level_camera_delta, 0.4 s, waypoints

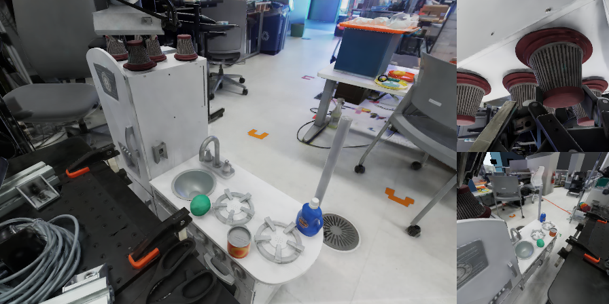R -260 145 709, -18 76 62, -96 0 -28, 46. Camera 595, 2 59 81, 100 -3 0

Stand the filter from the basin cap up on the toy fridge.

R499499498500500501532
